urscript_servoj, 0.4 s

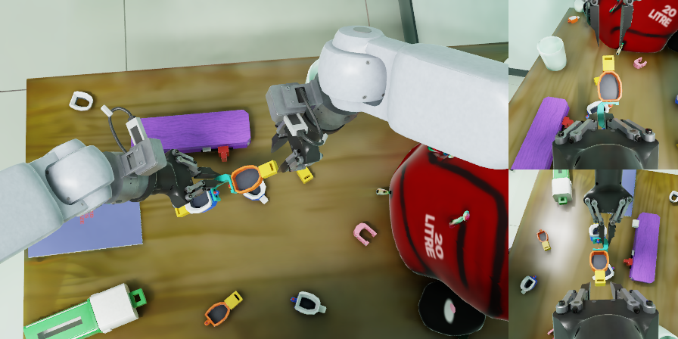R joints -110 -69 70 98 74 -19 -51, 434 -22 205, -7 32 -95, 98 20 0, 35. L joints -62 -42 122 -110 -78 5 21, 431 77 129, 14 -64 -76, -98 -22 1, 11. Camera 121 43 1229, 28 -2 -96, -9 -100 0
servoj([-1.9244, -1.1965, 1.2216, 1.7059, 1.2999, -0.3235, -0.8824]) # right
rq_move(157) # right
servoj([-1.0867, -0.7246, 2.1276, -1.9232, -1.3534, 0.0894, 0.3736]) # left
rq_move(225) # left

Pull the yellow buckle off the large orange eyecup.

servoj([-1.9710, -1.2119, 1.2202, 1.6921, 1.3050, -0.3092, -0.8547]) # right
rq_move(156) # right
rq_move(255) # left
